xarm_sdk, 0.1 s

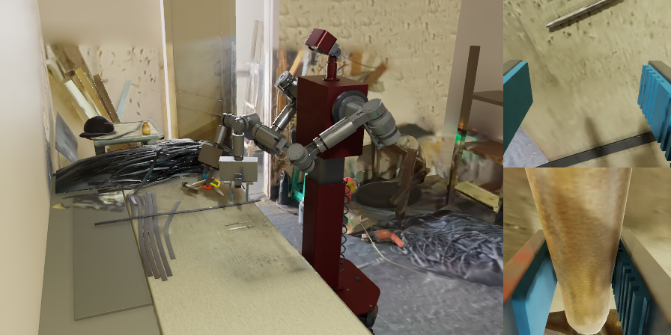R 473 -249 51, 38 15 -91, -39 92 -1, 24. L 421 78 102, -3 -8 -100, 92 -39 1, 53. Camera 952 1677 842, -32 -88 -34, -94 34 0
right.set_servo_cartesian([473.0, -249.2, 50.6, -179.4, 24.4, -156.7])
right.set_gripper_position(280)
left.set_servo_cartesian([421.4, 78.1, 102.0, 179.7, 4.8, 67.2])
left.set_gripper_position(606)

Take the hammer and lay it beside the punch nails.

right.set_servo_cartesian([472.9, -249.4, 50.5, -179.4, 24.3, -156.6])
right.set_gripper_position(0)
left.set_servo_cartesian([419.3, 75.0, 106.0, 179.6, 5.1, 68.1])
left.set_gripper_position(594)
